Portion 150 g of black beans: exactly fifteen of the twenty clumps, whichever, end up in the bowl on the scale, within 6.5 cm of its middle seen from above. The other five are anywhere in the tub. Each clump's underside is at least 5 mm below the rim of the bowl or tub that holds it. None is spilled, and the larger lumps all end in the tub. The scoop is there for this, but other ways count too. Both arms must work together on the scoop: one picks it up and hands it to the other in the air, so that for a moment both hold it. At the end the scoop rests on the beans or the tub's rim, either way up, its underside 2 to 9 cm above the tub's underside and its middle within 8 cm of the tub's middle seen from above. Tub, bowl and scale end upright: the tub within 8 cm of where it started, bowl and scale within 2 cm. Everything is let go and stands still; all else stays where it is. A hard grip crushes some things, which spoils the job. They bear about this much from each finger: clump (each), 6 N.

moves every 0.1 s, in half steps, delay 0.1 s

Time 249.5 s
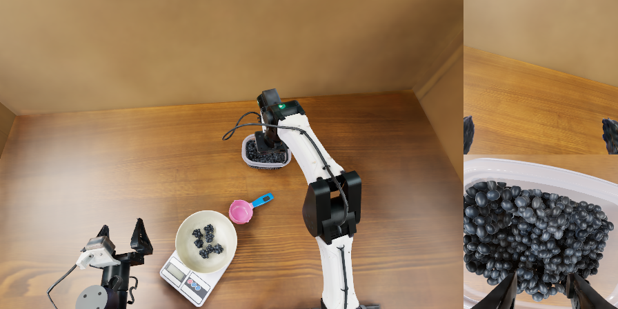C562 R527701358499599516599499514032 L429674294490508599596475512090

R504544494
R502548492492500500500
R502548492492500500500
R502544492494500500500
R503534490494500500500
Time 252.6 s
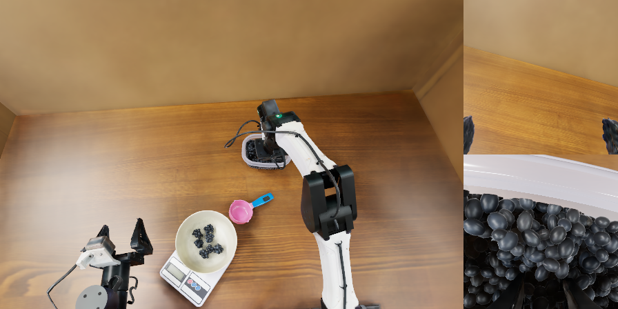C562 R528714360499599515599499513020 L429674294490508599596475512090

R496496502
R496496504
R494496504
R496496504
R496496506
R496496506
R496496506
R498496504
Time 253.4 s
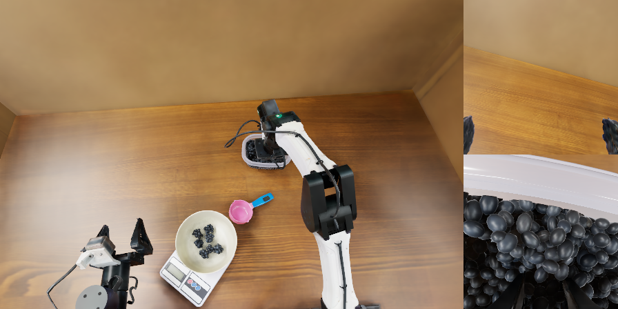C562 R528714360499599515599499513020 L429674294490508599596475512090

R500496504
R500496502
hold
hold
hold
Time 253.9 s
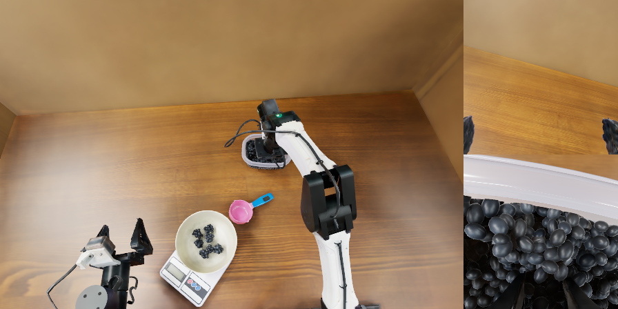C562 R528714361499599516599499513020 L429674294490508599596475512090

R500490502502500500500
R500482504504500500500
R498470508508500502500
R498458508510500503500
R497444514514500503500
R495428520520500505500
R493410524522500505500
R493396528522500505500
R485394515518504507500
R478402499512508507500
R467416486506514508500
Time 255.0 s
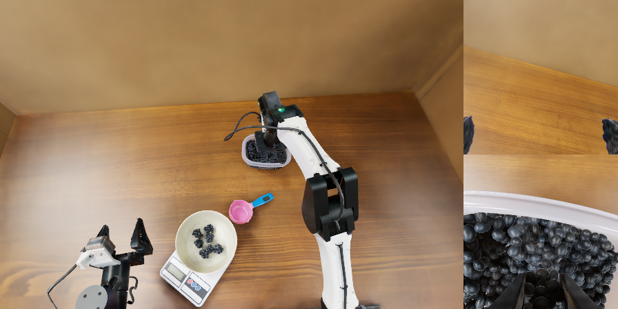C562 R527706363497598520599500513020 L429674294490508599596475512090

R457426484505516510500
R455434486507518512500
R469446488507514510500
R475446489507514510500
R479444489508512508500
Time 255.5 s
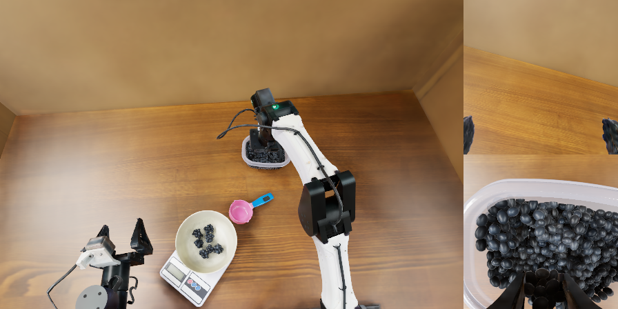C562 R522701360497598519600502505020 L429674294490508599596475512090

R475444485506512508500
R473446485506510508500
R473446489507510510500
R475444489507510510500
R477444489508510508500
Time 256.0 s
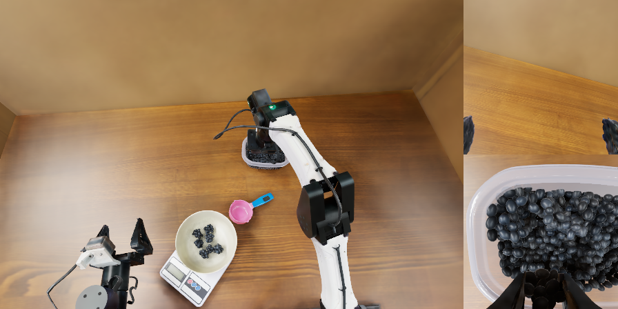C562 R520700358497599517600504499020 L429674294490508599596475512090

R480446493508506508500
R482450497510504507500
R486452499510502507500
R486454497510502507500
R486454497510502507500
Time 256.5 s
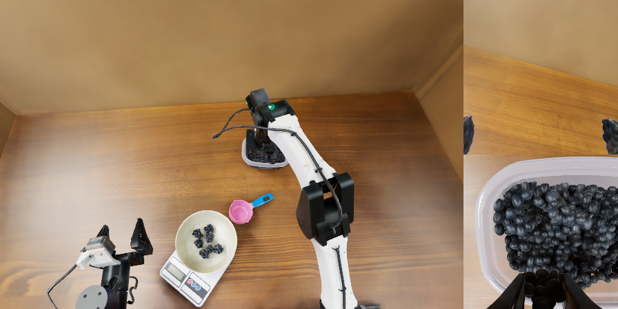C562 R519699357496599516600505497020 L429674294490508599596475512090

R488454495508502504500
R490460495506502504500
R492478498
R496494502
hold
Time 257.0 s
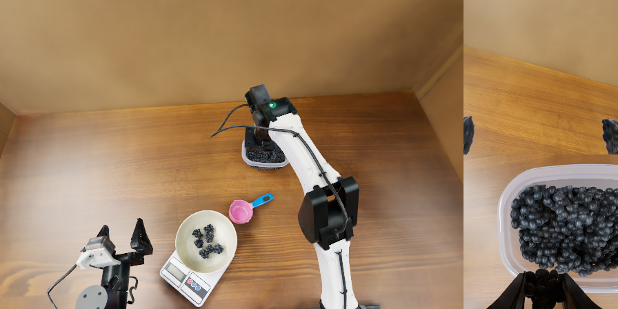C562 R517693357494598520600507496020 L429674294490508599596475512090

hold
hold
R489498481
R476494463496498498500
R467492440494498498500
R465494434492498496500
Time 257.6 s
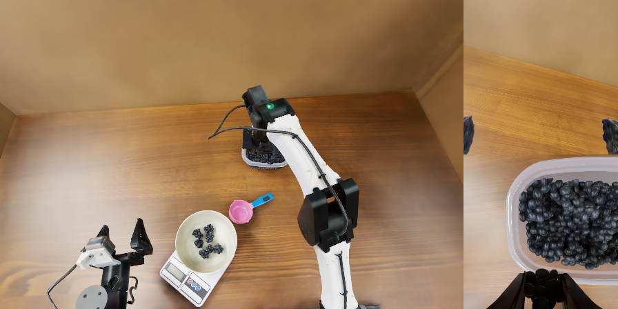C562 R514691354493598520600508497020 L429674294490508599596475512090

R472500430490500495500
R476504433490502493500
R480506433490502493500
R480504433490502493500
R480504433490502491500
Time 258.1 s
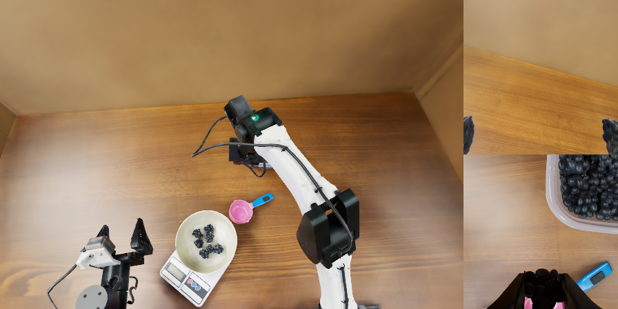C562 R505687342492598517600508499020 L429674294490508599596475512090

R482504433490502491500
R482508433490502491500
R481508435491504489500
R481510435491504489500
R481512435493504490500
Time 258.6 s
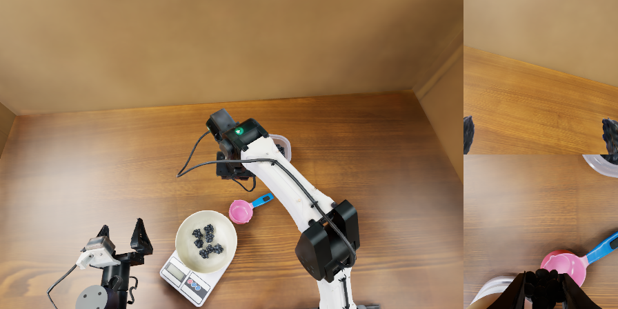C562 R497685329493599512600507500020 L429674294490508599596475512090

R483512435493504490500
R485512435493504490500
R485514435493504490500
R485516435493504490500
R485518435493504490500
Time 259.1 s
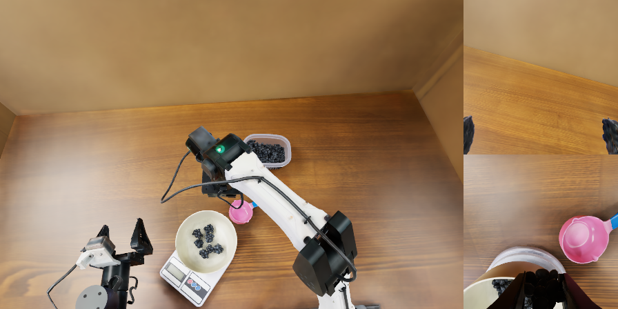C562 R489684316494600508600506501020 L429674294490508599596475512090

R485518437493502490500
R485518435491502487500
R485518435491504487500
R486522433491504487500
R488526433491504487500
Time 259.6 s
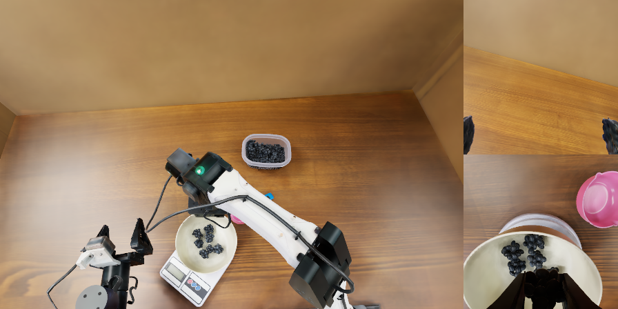C562 R483684302497600503600503502020 L429674294490508599596475512090

R495542436489504485500
R501556440489504485500
R507566452491504487500
R506566466495504490500
R507558476496504492500
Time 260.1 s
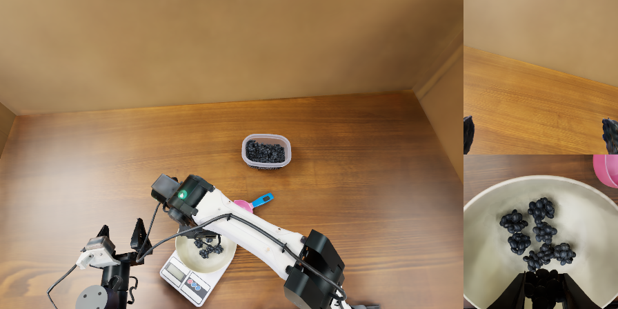C562 R480690291503600498600497502020 L429674294490508599596475512090

R505550484498502494500
R503546490498502496500
R502542492500502498500
R504540492
R507538490
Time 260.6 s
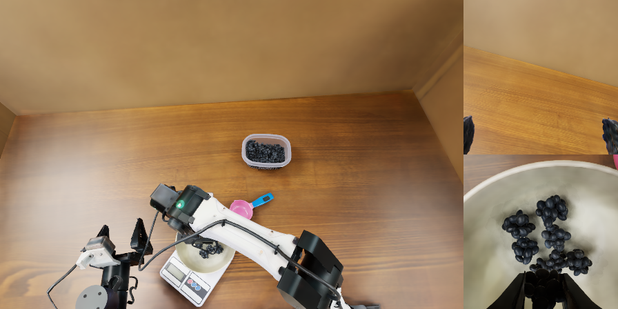C562 R477696289501600499600499501020 L429674294490508599596475512090

R504536492498500496500
R504540492
R509542490498500494500
R511536491498500494500
R515532491496500492500
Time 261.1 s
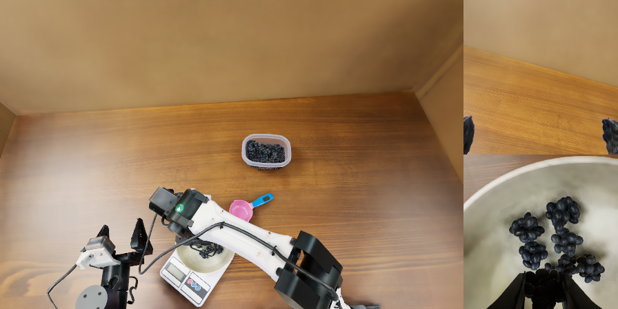C562 R475698289499600501600501501020 L429674294490508599596475512090

R516528493496500492500
R514528495496500492500
R514528495496500492500
R512524497498500494500
R508518498
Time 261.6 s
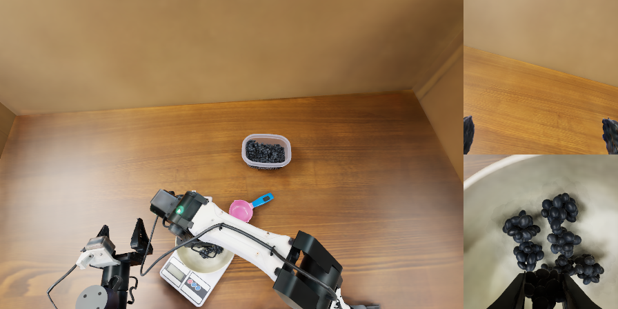C562 R476700288500600500600500501020 L429674294490508599596475512090

R506514500
R504508502
R504508502
R502508502
R502506502
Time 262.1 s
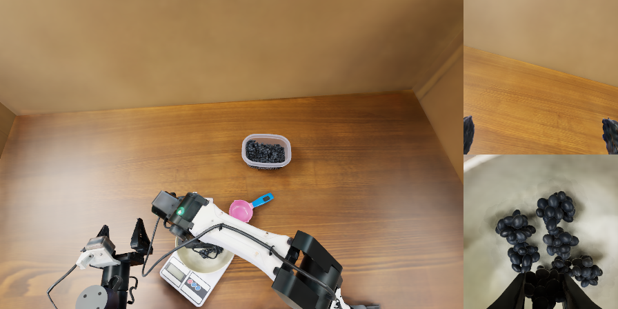C562 R477701288501600499600499501020 L429674294490508599596475512090

R502506502
R502502502
hold
hold
hold
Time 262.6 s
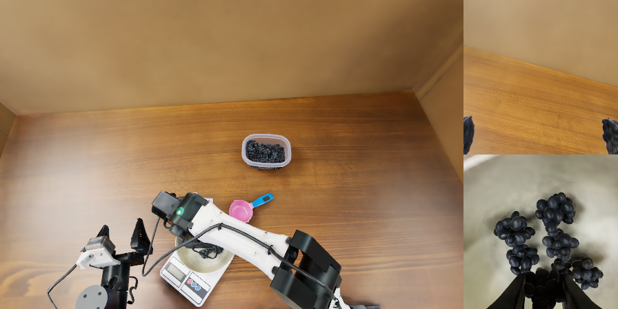C562 R477701288502600499600498501020 L429674294490508599596475512090

R494496504502500502517
R488492507502500504517
R485472511504500506509
R481448515506500508500
R481426519505500510500
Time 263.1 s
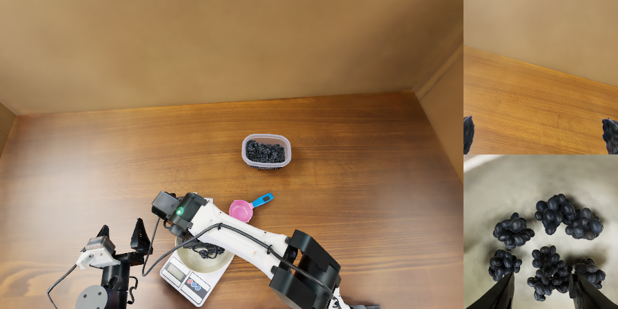C562 R477701288502600500600498501036 L429674294490508599596475512090

R483416519505500510500
R491416520504500508500
R495416520504500508500
R511422527504496504500
R524430537504494502500
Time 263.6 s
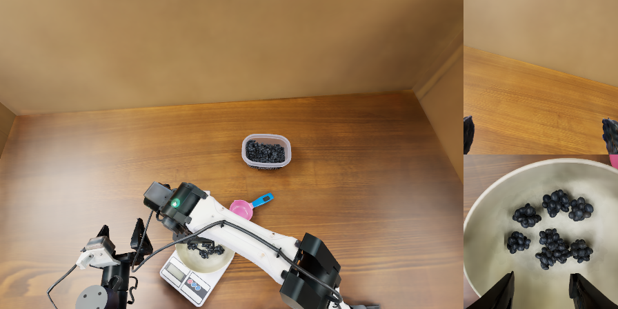C562 R476687289501600500600499501036 L429674294490508599596475512090

R537448552504488500500
R541464560506484500500
R543474562506480500500
R541478564508476502500
R539478566510474503500
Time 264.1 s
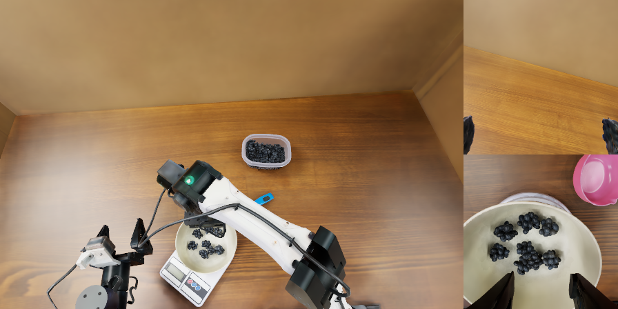C562 R484683298504600500600496505036 L429674294490508599596475512090

R536478568510474505500
R539478566510474505500
R536478570512474505500
R536480568512474505500
R534480568512474505500
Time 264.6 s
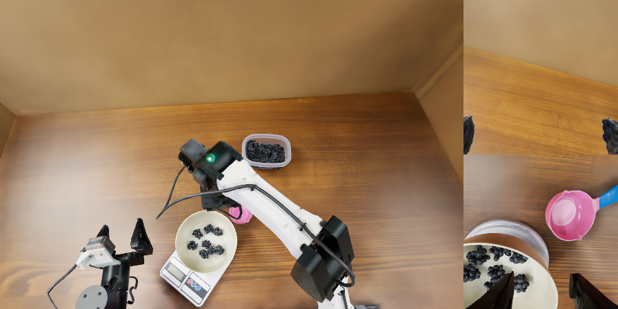C562 R493683310505600503599495516036 L429674294490508599596475512090

R534482568510474503500
R534486570510474503500
R534490572512474503500
R534492572512474505500
R534492570510474503500
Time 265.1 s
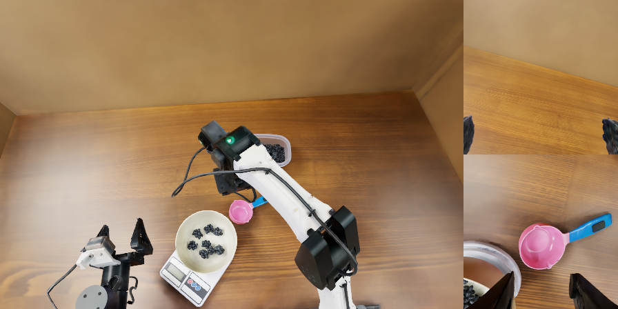C562 R502684323503600508596494529036 L429674294490508599596475512090

R536494568510474503500
R532496570510474503500
R534494570512474505500
R532496572512474505500
R534496570512474505500
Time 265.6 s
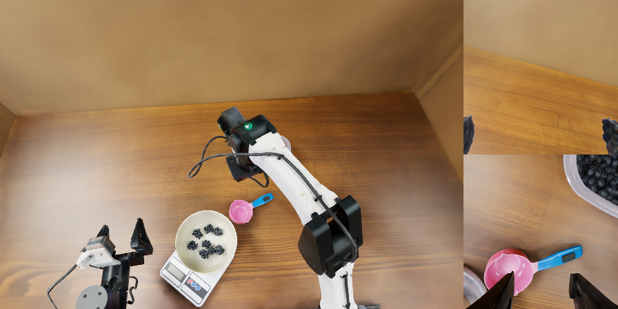C562 R509687334502599512592493538036 L429674294490508599596475512090

R532496570512474505500
R530496570512474505500
R528494572512474505500
R528494572512474505500
R528494570512474507500
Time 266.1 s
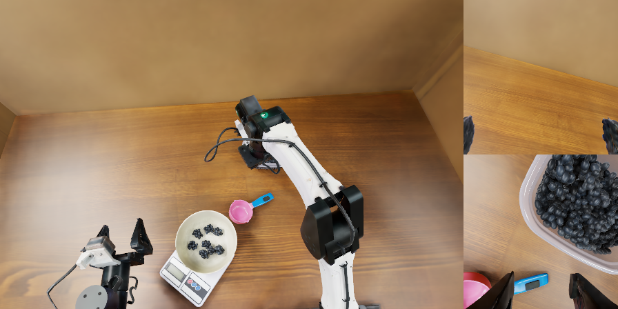C562 R517691346501599516587491548036 L429674294490508599596475512090

R531496566510474507500
R525502559508476506500
R517506551508476506500
R510504541506480508500
R500502534506484508500
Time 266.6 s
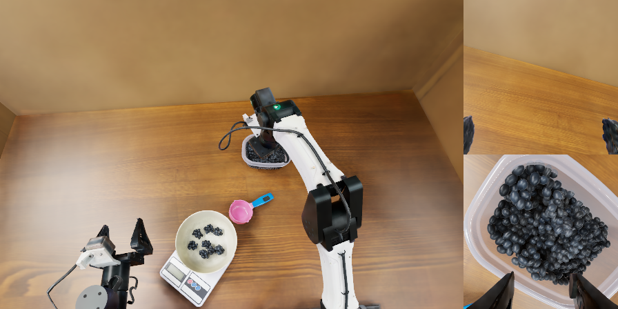C562 R524696356501598519581488557036 L429674294490508599596475512090

R494496534510490509500
R492494532510492509500
R493494526508494508500
R495498524506494508500
R497500524506496508500
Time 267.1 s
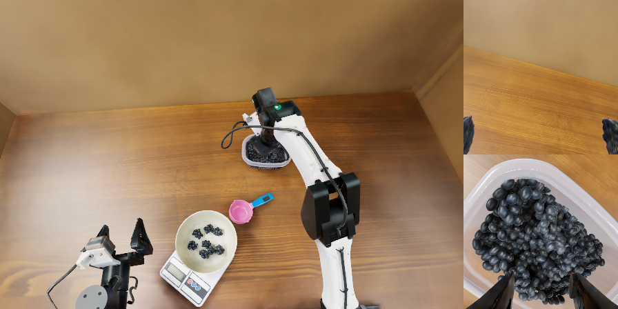C562 R524699360499598521579487560036 L429674294490508599596475512090

R497498524506496508500
R497496520504496508500
R497492516504496508500
R495488516504496508500
R495482516505496510500
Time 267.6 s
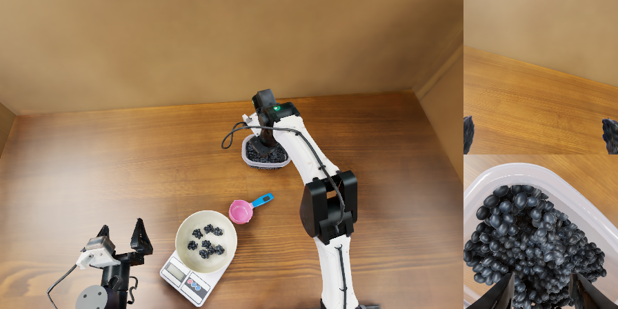C562 R524702362499598522578487561036 L429674294490508599596475512090

R495482516506496508500
R495482514506498508500
R497482512504498508500
R497482512504498508500
R497486510504498506500
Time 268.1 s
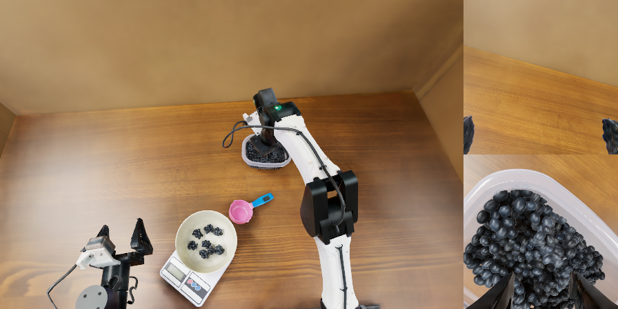C562 R524701363497597523579488561036 L429674294490508599596475512090

R496494504
R496496500
R498496500
hold
hold
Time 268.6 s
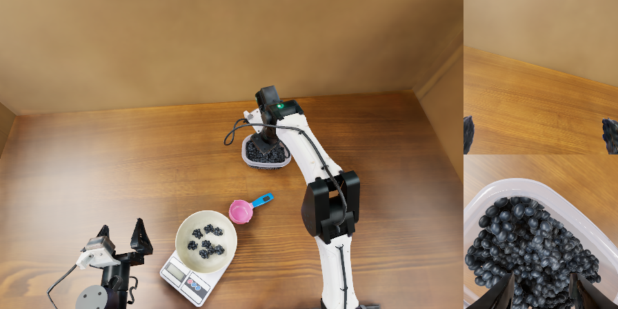C562 R524700364494597523578490561036 L429674294490508599596475512090

R504512500498500498496
R508526498496500498500
R506536502
R506548502
R506556500494502498500
R506556498492502498500
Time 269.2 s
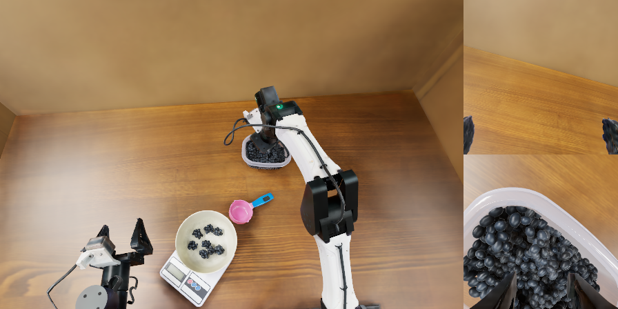C562 R523702366494596526578489561033 L429674294490508599596475512090

R508556492492502498500
R508556492492502498500
R509546488490502497500
R509546486490502495500
R509546488492500498500
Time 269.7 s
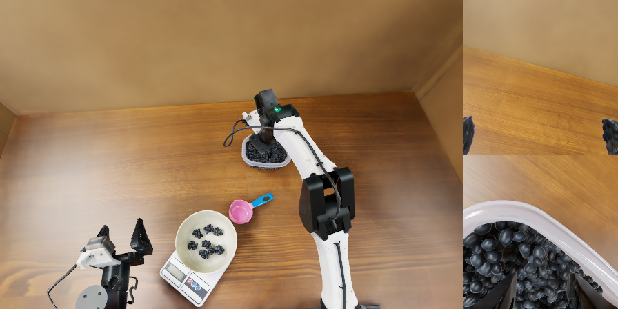C562 R523707368494596526578488561033 L429674294490508599596475512090

R507540490492500498500
R509542488490502497500
R509544488492502498500
R507538490494502498500
R505530490494502498500
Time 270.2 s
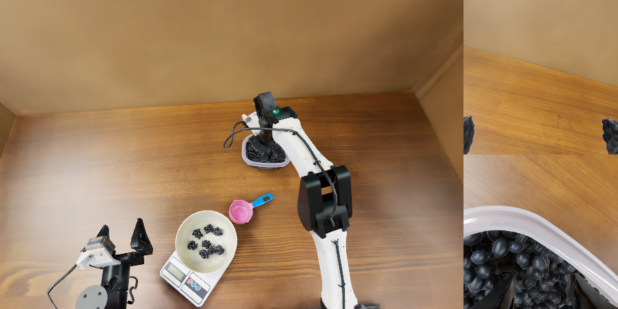C562 R523710369494596526578488561033 L429674294490508599596475512090

R507530488492502498500
R507530488494502498500
R507530488494502498500
R507530488492502498500
R507530488492502498500
R507530488492502498500
R507526488494500498500
R505520490
